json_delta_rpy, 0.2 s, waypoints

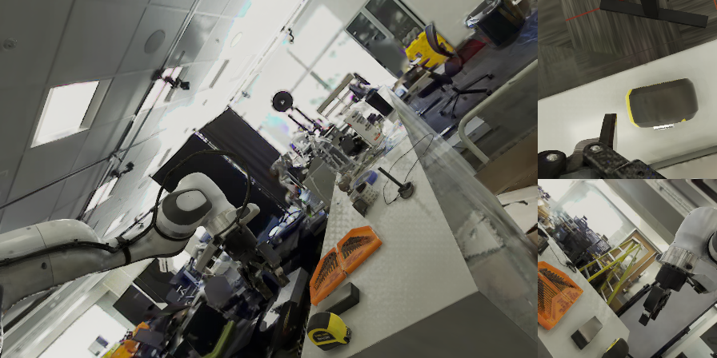R 460 144 175, -28 -19 -94, -19 97 -14, 88. Camera 236 -531 408, 54 84 -7, 52 -40 -75

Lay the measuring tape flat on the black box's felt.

{"arm": {"position": {"x": 10.7, "y": -7.9, "z": -14.2}, "rotation": {"roll": 3.6, "pitch": 9.7, "yaw": 9.0}}}
